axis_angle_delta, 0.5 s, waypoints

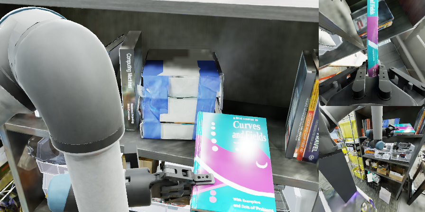R 505 -309 42, 43 -90 4, -36 -14 92, 22. Camera 45 -403 460, 82 34 -47, 38 -92 0

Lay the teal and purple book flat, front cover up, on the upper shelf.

position: -0.4 -2.3 -1.7; rotation: -0.21 0.83 -0.52 25.7; gripper: 0.0
